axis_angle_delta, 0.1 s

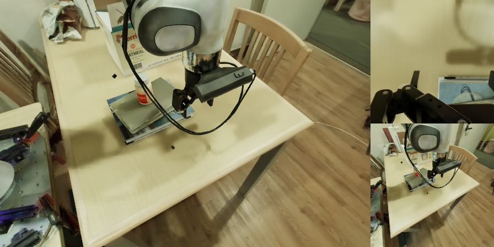R 588 -97 72, 0 0 -100, -100 -1 0, 89. Camera 358 -422 508, 31 54 -78, 87 -50 0

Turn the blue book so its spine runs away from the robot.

position: -0.1 -0.2 0.0; gripper: 8.9
